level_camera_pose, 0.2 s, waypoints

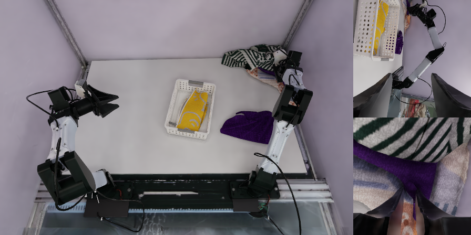R 543 913 773, 17 71 69, 91 -38 16, 11. L -266 697 480, 75 21 63, 21 -97 8, 50. Camera 953, -2 87 50, 100 3 0
R636728443517571569591462516011 L433674370575521563521403508050

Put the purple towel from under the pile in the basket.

R635716443517568571590460516000 L433674370575522563521403509051
